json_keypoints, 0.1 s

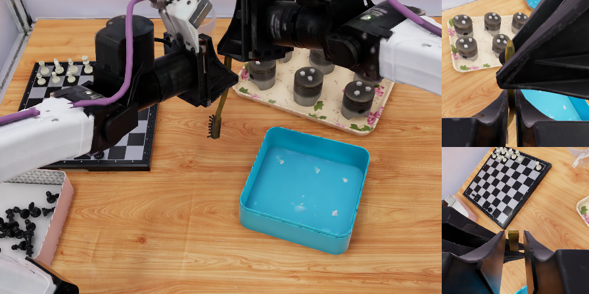R 349 54 264, 58 72 -37, 62 -69 -37, 23. L 332 59 217, 69 -69 -23, -66 -72 21, 7. Camera -245 9 765, 62 8 -78, 6 -100 -5
{"right": {"points": [278.9, -32.6, 308.4, 335.3, 69.0, 271.6, 361.9, 39.5, 255.8]}, "left": {"points": [249.5, 141.6, 244.5, 323.0, 48.9, 220.2, 340.8, 68.4, 214.6]}}

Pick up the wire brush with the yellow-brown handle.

{"right": {"points": [277.8, -34.7, 311.3, 334.4, 66.8, 274.6, 360.8, 37.6, 259.0]}, "left": {"points": [249.6, 142.1, 243.7, 326.6, 53.1, 218.4, 339.6, 67.7, 214.3]}}
